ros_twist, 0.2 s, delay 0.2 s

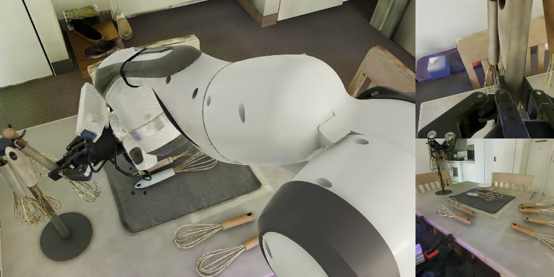R 486 333 330, 11 88 -47, 97 -20 -15, 18. Camera -28 204 958, 59 -24 -77, -37 -93 0

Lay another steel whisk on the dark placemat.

twist: {linear: {x: -0.031, y: -0.054, z: 0.058}, angular: {x: 0.00, y: -0.01, z: 0.01}}
gripper: {position: 0.000}
